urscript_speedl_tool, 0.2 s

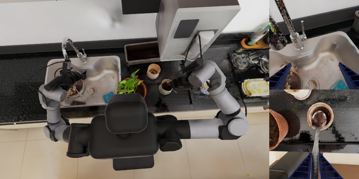R 255 821 272, -18 97 14, 98 18 1, 16. L -389 857 424, 18 56 81, 98 1 -22, 103. Camera 1058, 0 95 31, 100 0 0

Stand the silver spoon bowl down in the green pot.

speedl(in_tool([-0.018, -0.012, 0.002, -0.02, -0.06, -0.02]), a=5) # right
rq_move(255) # right
speedl(in_tool([0.000, 0.000, 0.000, 0.00, 0.00, 0.00]), a=5) # left
rq_move(0) # left
